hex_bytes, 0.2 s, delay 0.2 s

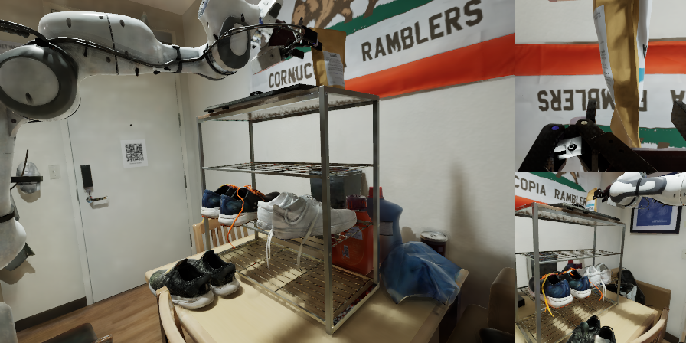R 180 -266 804, 83 19 52, -53 -1 85, 73. Camera 514, -1 12 99, 100 6 0

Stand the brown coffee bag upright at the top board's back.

7EC7EF7A78027E57FC285
